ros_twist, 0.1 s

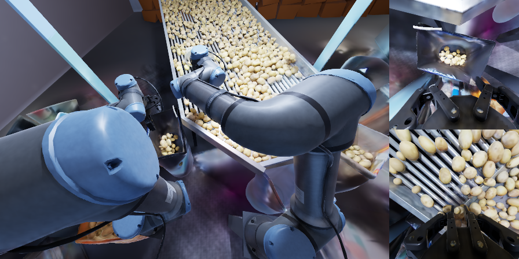R 635 90 101, 0 0 -100, -46 -89 0, 27. L 441 355 93, -1 0 -100, -82 -57 1, 87. Camera 68 0 755, 48 13 -87, 15 -99 -7

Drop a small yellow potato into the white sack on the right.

right_twist: {linear: {x: -0.032, y: -0.256, z: 0.074}, angular: {x: 0.00, y: 0.00, z: 0.00}}
right_gripper: {position: 0.000}
left_twist: {linear: {x: 0.000, y: 0.000, z: 0.000}, angular: {x: 0.00, y: 0.00, z: 0.00}}
left_gripper: {position: 0.088}
